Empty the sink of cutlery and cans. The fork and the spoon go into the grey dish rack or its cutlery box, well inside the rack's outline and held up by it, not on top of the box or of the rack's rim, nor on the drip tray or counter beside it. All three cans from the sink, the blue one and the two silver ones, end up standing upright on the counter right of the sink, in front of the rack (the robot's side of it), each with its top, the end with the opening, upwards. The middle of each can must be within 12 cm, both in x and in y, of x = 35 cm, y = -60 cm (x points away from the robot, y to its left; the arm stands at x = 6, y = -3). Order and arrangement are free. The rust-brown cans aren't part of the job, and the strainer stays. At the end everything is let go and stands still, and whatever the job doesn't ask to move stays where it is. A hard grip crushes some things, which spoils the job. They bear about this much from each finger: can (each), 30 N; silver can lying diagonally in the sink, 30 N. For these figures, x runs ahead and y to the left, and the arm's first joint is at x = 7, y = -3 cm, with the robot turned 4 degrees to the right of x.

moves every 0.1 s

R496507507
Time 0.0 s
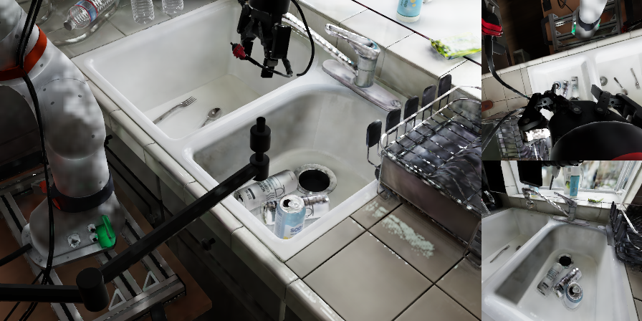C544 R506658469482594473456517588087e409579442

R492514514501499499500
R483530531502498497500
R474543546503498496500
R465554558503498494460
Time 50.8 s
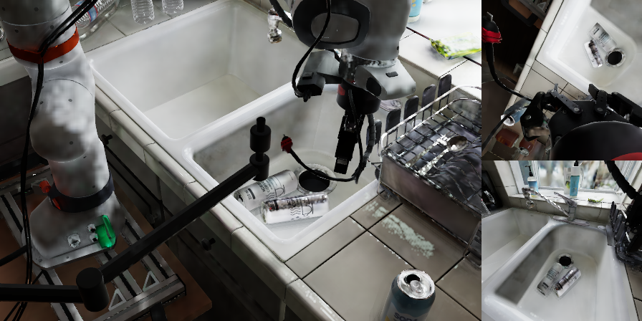C544 R546683433492599485527516595077e437581448

R461565563504480495500
R463571555506479494500
R465574550509478494500
R468575546511478494500
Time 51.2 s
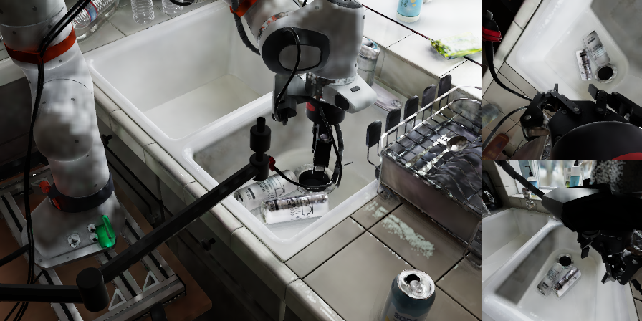C544 R538703450498599489507511599077e435580449

R471575543512479495500
R475567537511481495500
R479560531509483496500
R484546524507487496500
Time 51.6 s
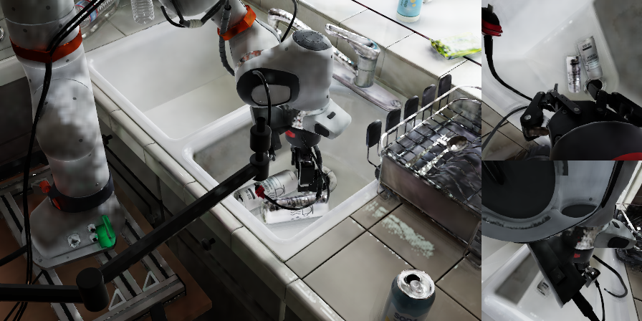C544 R532723460502600500489500599077e441582452

R488534519505490496500
R492520512503494497500
R494510507502497497500
R495503504502499497500
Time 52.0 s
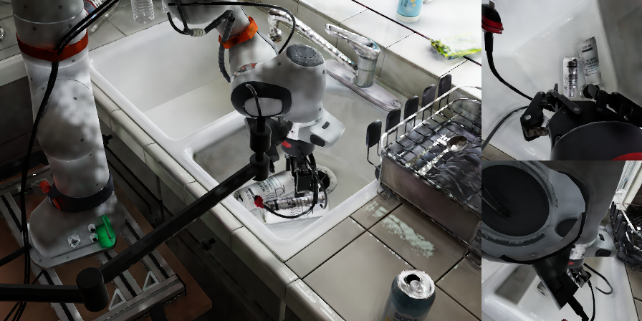C544 R530730463502600502483498598077e445583454

R495501504502499497500
R494500504
R494500503
R493500503
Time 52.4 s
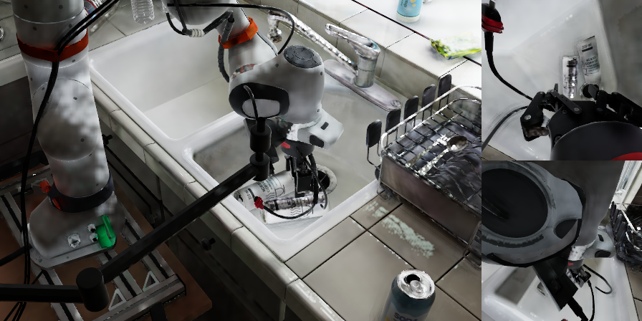C544 R530730464504600503482497598077e445583454

R494499502
R496498501
R498497500
R499497500
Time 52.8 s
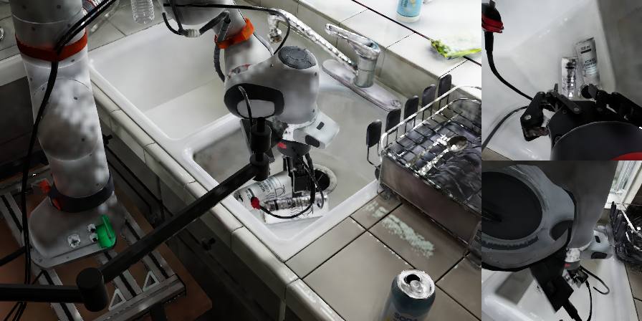C544 R529730464505600504482497598077e444583454

R500498499
hold
hold
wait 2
R502511501500498500500
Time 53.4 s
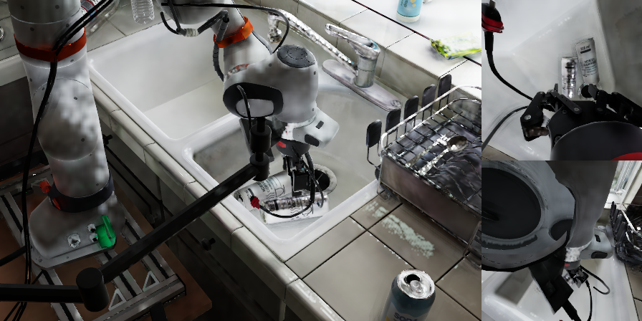C544 R529730464505600504482497598077e444583454

R503522503500496500500
R504542504499496500500
R506560504499497500500
R506566505
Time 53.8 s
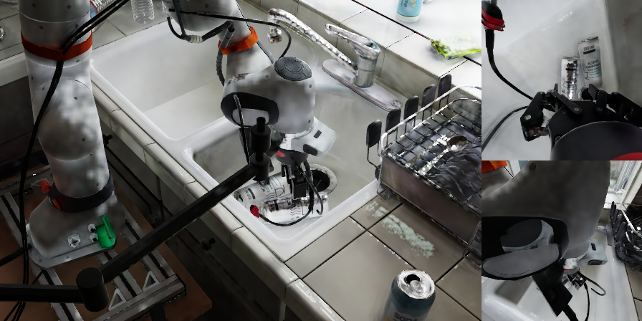C544 R528738465506600505479496598077e450586457

R507566505
R510552504
R513539503
R513524503
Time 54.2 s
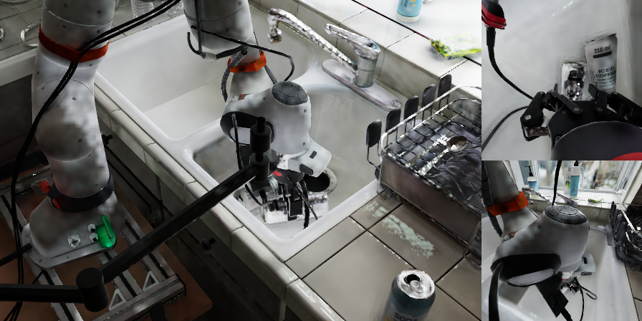C544 R528752465505600503478498597077e463593461

R512514504
R511508504
R509505505
R508505505501500500479
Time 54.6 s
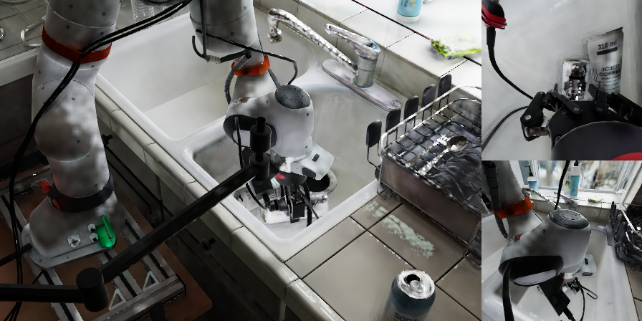C544 R529754465505600503478498597077e465594461

R506505504501500500479
R504505502500500501482
R502504501500500501492
R500503500
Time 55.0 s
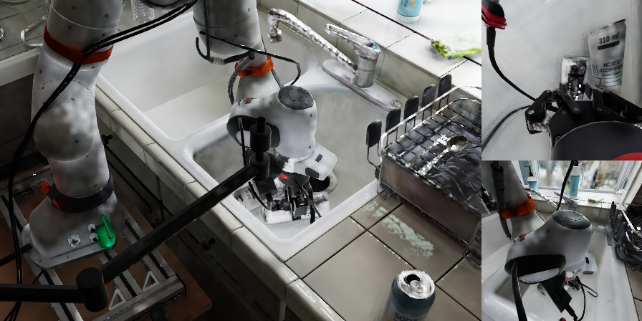C544 R531754466506600504478497597056e466595461

R498502500
R497502500
R497502500
R497502500
R497502500
R497502500
R497502500
R497502500
R497502500
R497502500
R497502500
R497502500
R497502500
R497502500
R497493499
R497483499
R496466496496497502500
R496449492492494503500
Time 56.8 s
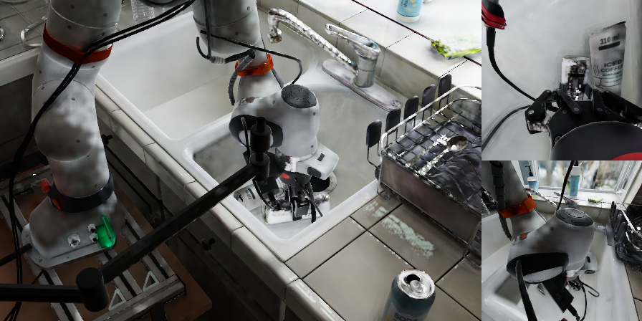C544 R531752464504600502475499597056e464594461

R496438489486490504500
R494434488483488505500
R492439487481486505500
R491447484480486505500
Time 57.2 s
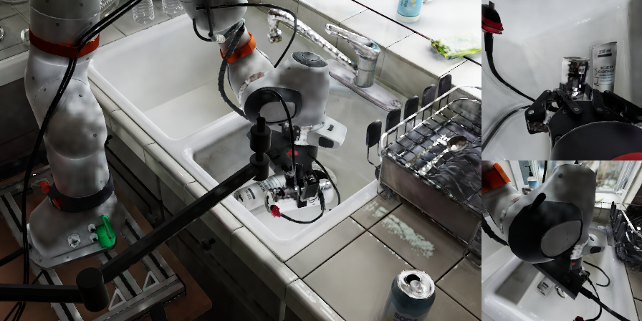C544 R531737460499599484460514591056e453588460

R492457485482488505500
R494464486484490504500
R496474490490494502500
R498482494494498500500
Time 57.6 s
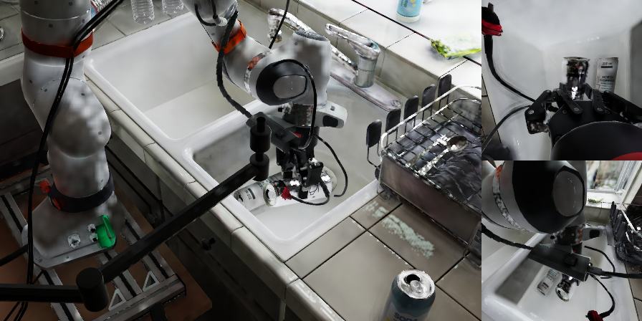C544 R530730457496596471450523583056e449585459

R498487496497500499500
R498489497
R498490498
R498490499
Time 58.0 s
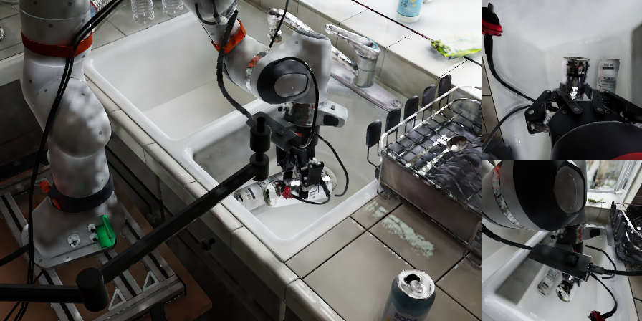C544 R530729456496595469449525582056e448585459

R498490500
R497492501
R497496501
R497499500
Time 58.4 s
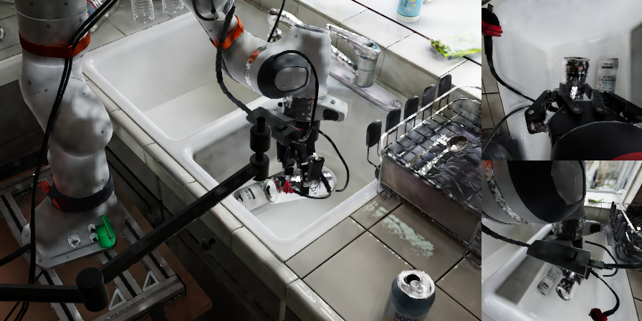C544 R530726456497595468450526582056e446584458

R496502499
R497503499
R498502500
hold
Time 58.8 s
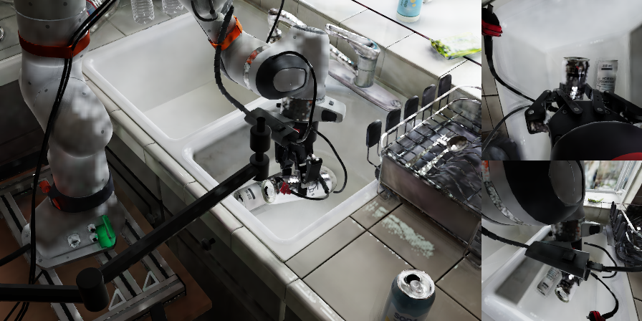C544 R529726456496595468450526583056e446584458

hold
hold
hold
hold
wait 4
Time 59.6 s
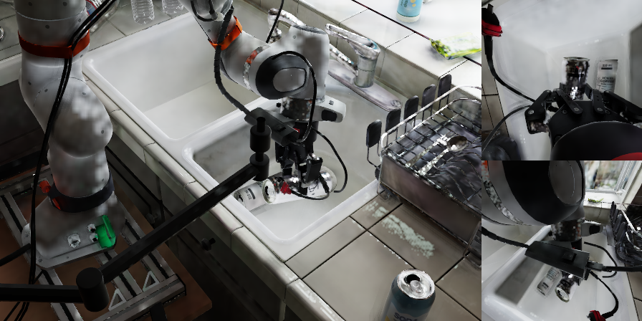C544 R529726456497595468450526583056e446584458

hold
hold
R499493495495496502500
R499485491490492503500
R497469483481486507500
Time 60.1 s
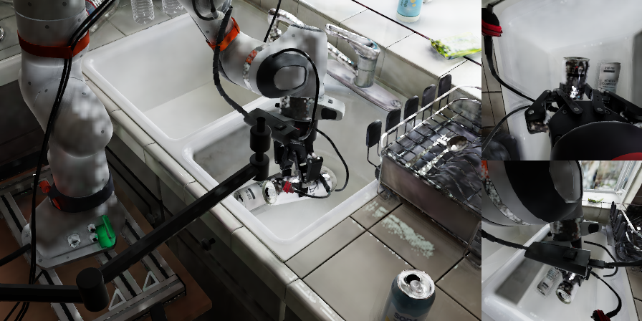C544 R529726455498594465447528580056e446584458

R498456478474481509500
R500444474469477511500
R501438473466475511500
R501436471464473512500
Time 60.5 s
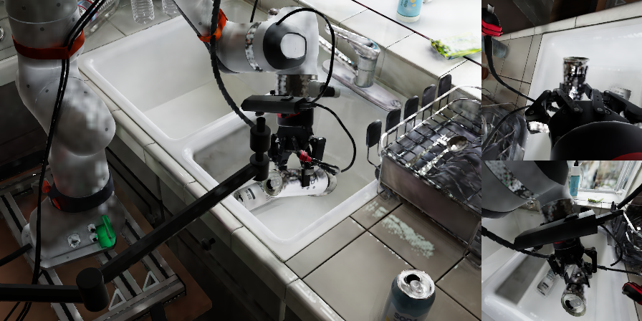C544 R528711446502577436426544551056e441582457

R501435470463472513500
R503437467463472514500
R503439465464473515500
R506444459465474516500
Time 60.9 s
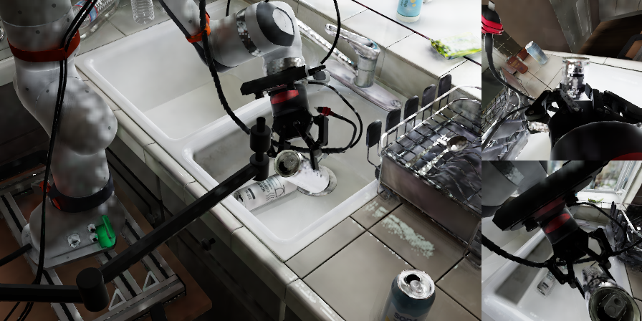C544 R530692435517548414411546508056e437581455

R510448454466475516500
R518456446468477517500
R525463439471480517500
R533475431476485516500
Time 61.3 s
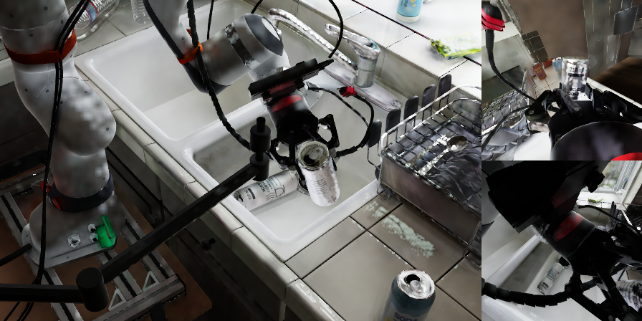C544 R537680420535522409409530472056e435580452

R540483427479489515500
R547494428483492514500
R553501429485495514500
R555506436487496513500
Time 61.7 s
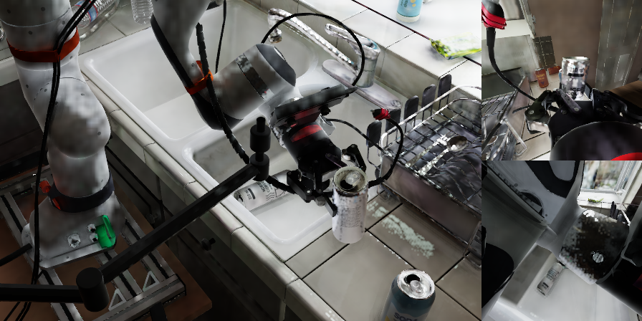C544 R548677398542512410410514459056e439581450

R556507441488497511500
R548515455489498509500
R539523466491499507500
R529525480493500506500
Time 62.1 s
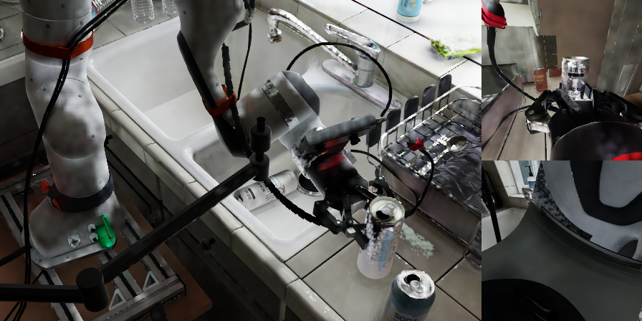C544 R558680386544508411410504456056e450585453

R522524488495500503500
R517518492497500501500
R514513493
R512507494
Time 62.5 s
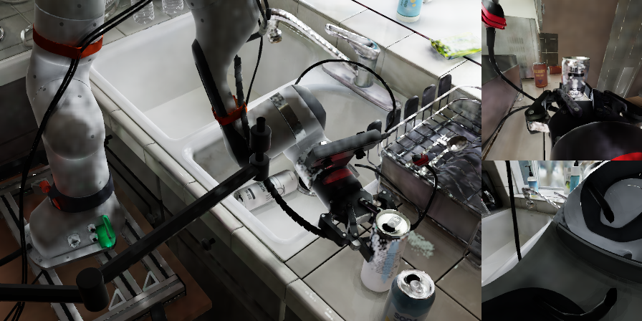C544 R560687384544507411410500455056e457589457

R511503494
R510501494
R509501494
R508501495
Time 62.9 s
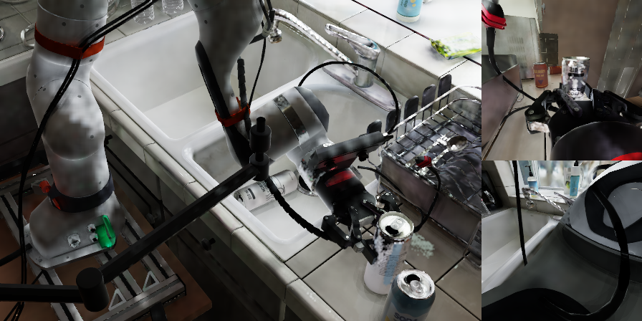C544 R562687383544506411410500456056e459590457

R506502497
R504502500
R501501501
R500500502
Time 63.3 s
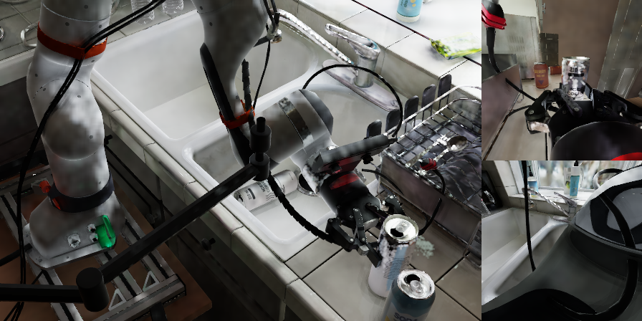C544 R563688383544506411410500456056e461591458

R498499501
R498499501
R498499500
R498498500
R498498500500500500523
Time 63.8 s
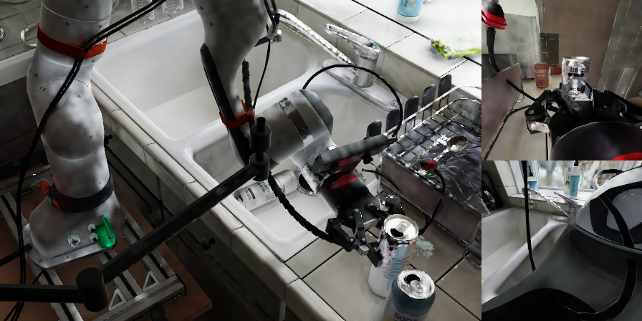C544 R564688383544506411410500456057e461591458

R498498500500500500523
R498498501500500500520
R498498501500500500511
R498498501
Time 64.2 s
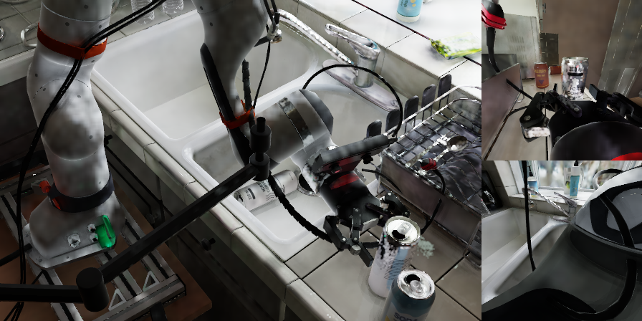C544 R564688383544506411410500456079e461591458

R498499501
R498499500
R498500500
R498500500
R498500500
R498500500
R498500500
R494499509
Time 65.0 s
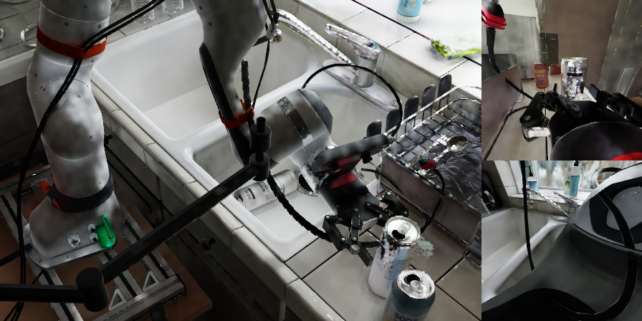C544 R563688383544506411410500456079e460591457

R490497518500501500500
R475499535506503499500
R462501548512506498500
R446507554521510496500
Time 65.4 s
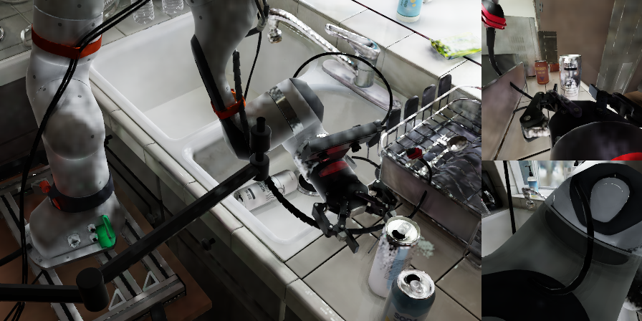C544 R557689392542512410409505458079e455588457

R436511554528514495500
R434516553533517495500
R437520553536520494500
R449526556537522495500
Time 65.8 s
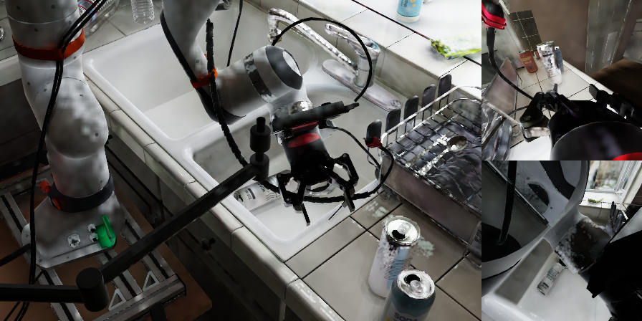C544 R539694408527538411404521480079e441582453

R459531560536524495500
R472535563534525496500
R481537566532527497500
R489538568531528498500
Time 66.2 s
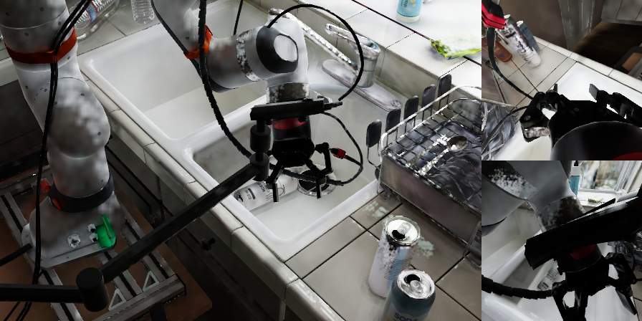C544 R528702424510563423404526509079e435580451

R495538569530530498500
R499540569530530498500
R500541569529531498500
R501542569529531498500
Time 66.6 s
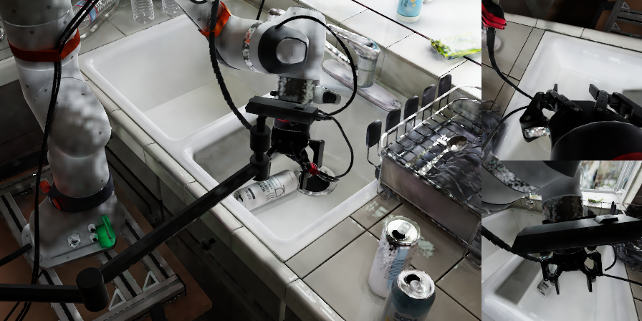C544 R522713447489587452414516549079e438581453

R501542569528531498500
R501540566527530498500
R502538563526529498500
R502534554523525498500
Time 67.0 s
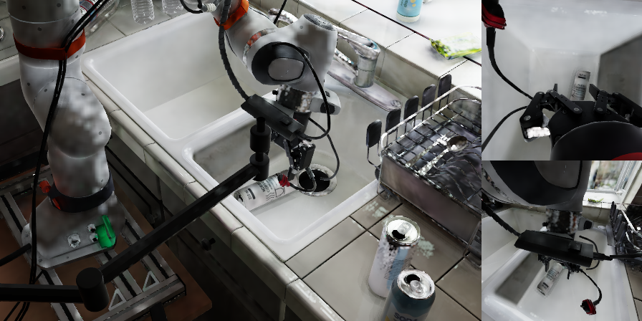C544 R519723468480597484434498575079e443583456

R502531545520521498500
R503526531515516499500
R504521523511512499500
R506515512507508499500
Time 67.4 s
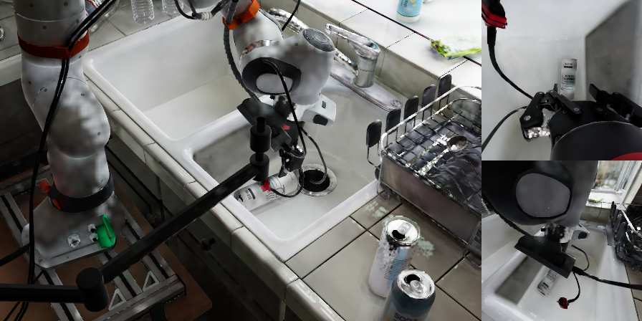C544 R517729478479598503446486583079e445584458

R507511506504505498500
R508508502502503498500
R508507501
R507507501
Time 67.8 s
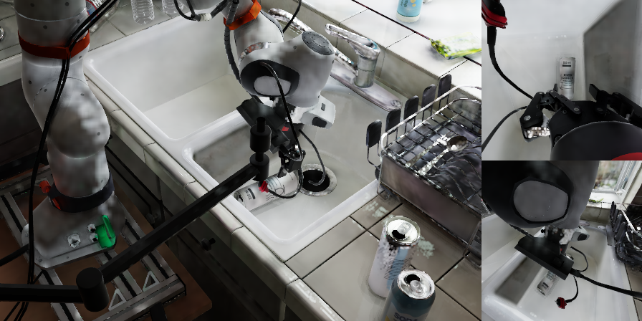C544 R517730479479598505448485584079e446584459

R507507501
R506507500
R504506500
R503504500
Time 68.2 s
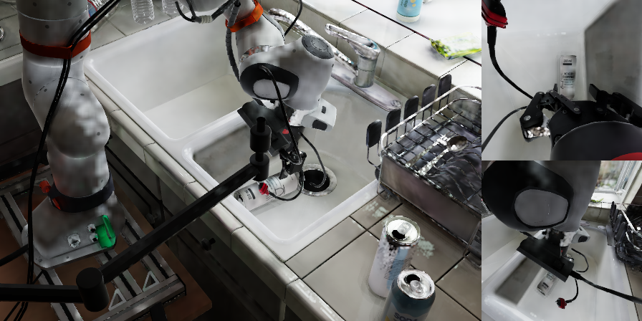C544 R518731479481598506449485584079e447585459

R503501501
R503499501
R503498501
R502498501
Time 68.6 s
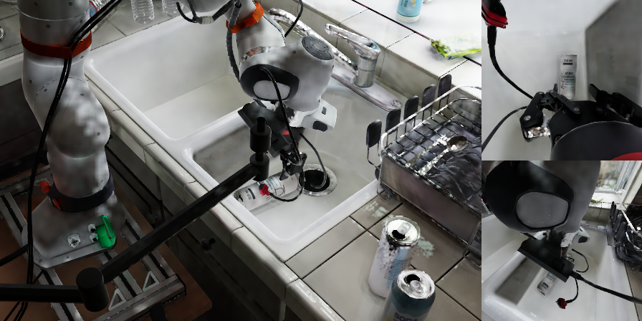C544 R519732479481598506449485584079e447585460

R501499501
hold
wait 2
R498510501
R496521501
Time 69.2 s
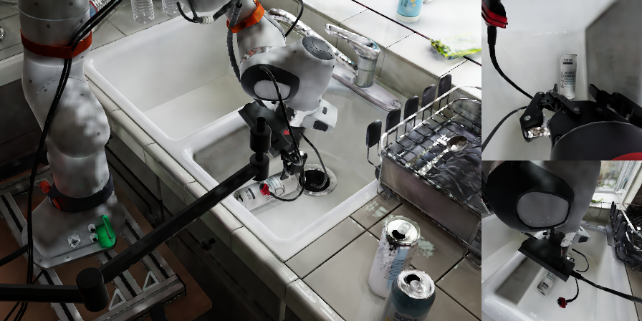C544 R519732479481598506449484584079e448585460

R493540502
R491557502499501500500
R489561500
R488559498
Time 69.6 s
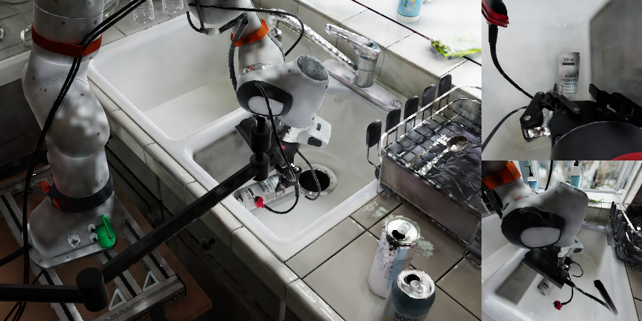C544 R516746481480598507450484585079e456590466

R491544497
R495530497
R500514498
R503504499
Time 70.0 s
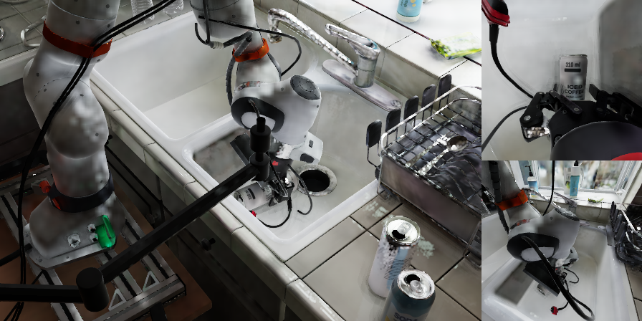C544 R513756480479598505450484585079e463595470

R504499500
R504498500
R503499499500500498476
R501499499500500498476
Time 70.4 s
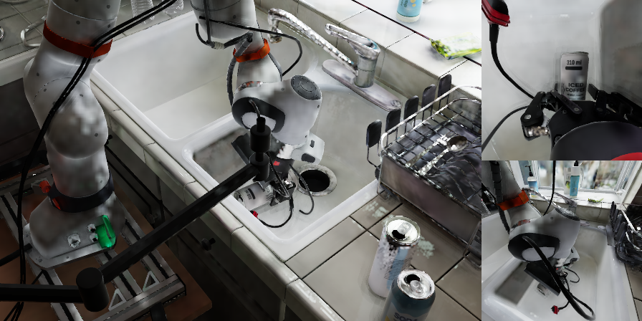C544 R515756480480598506449485585071e463595470

R500499499500500499480
R498499499500500500490
R497499499
R497499499
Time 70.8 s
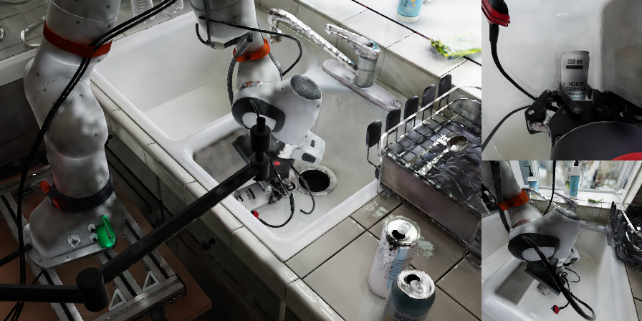C544 R515756480481598506449485585056e463595470

R497499499
R497499499
R497499499
R497499499
R497499499
R498499499
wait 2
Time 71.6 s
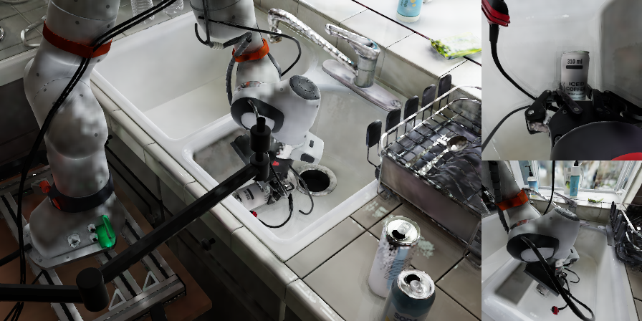C544 R514756480480598506450485585056e463595470

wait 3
R501492500
R501484500
R502467495497497500500
R503453490495496501500
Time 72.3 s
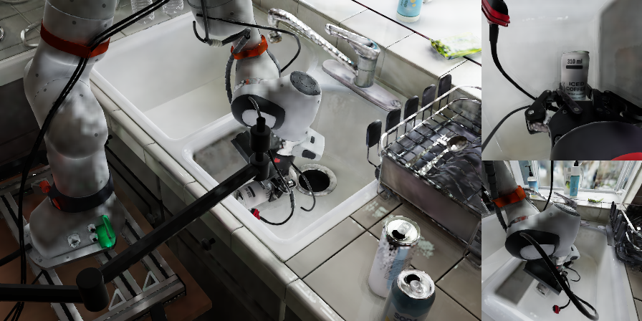C544 R515752480481598505447486584056e460593468

R505444481490493502500
R506441475486491502500
R507448472484490502500
R508455472484490502500
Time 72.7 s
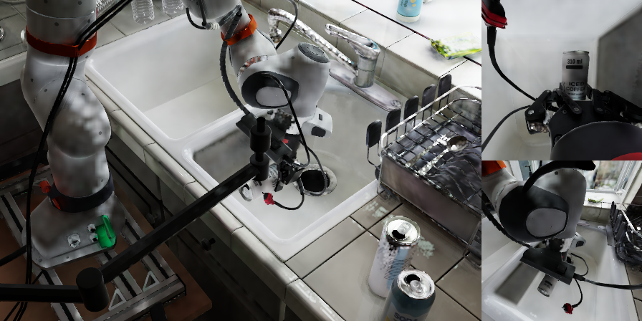C544 R517737472480598491438494578056e451587462

R510465476485492502500
R511473479487493502500
R510483487490496501500
R508490492493498500500
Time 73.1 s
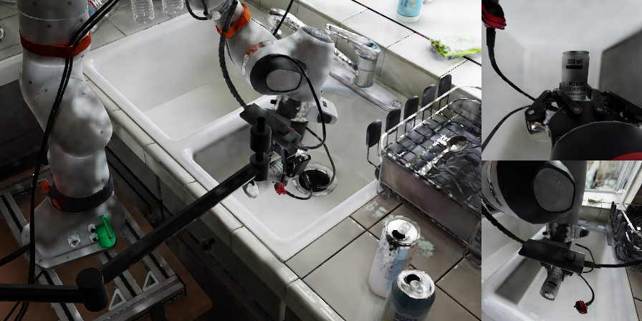C544 R518730467480596481432500573056e447585460

R506494496494500500500
R506496497495501500500
R506496497496501500500
R506496497496501500500
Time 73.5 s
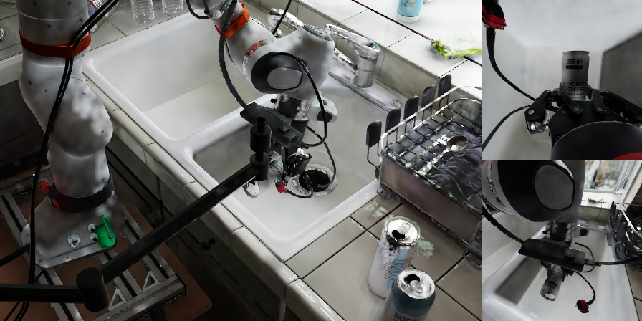C544 R518729466480596479432502573056e447584460

R506497498497501500500
R505498499
R503500499
R502502499
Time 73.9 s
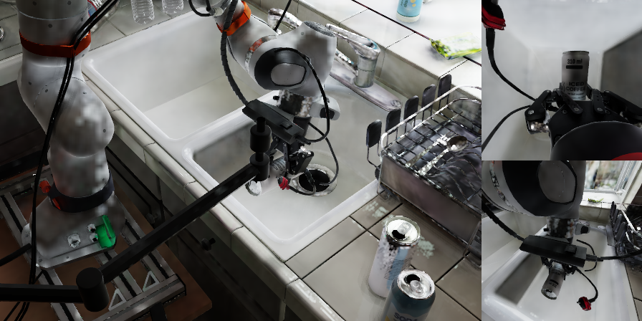C544 R520727466480595477432503573056e446584460

R501503499
R500503499
R500502500
hold
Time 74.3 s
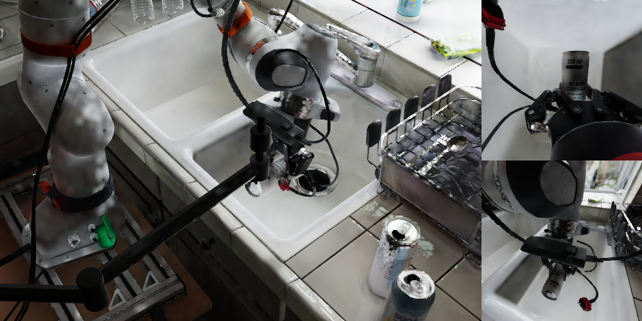C544 R520728466479595477432503574056e447585461

hold
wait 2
R503490493496497500500
R506481485492493501500
R511463470484487502500
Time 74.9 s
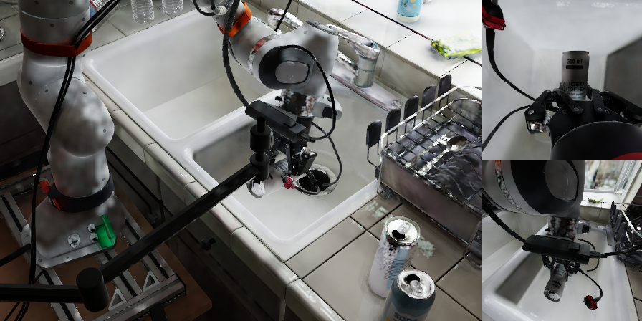C544 R521726463480593470429507570056e447585461

R515448460479483503500
R518436453476480503500
R518430450474478503500
R518429447473477504500
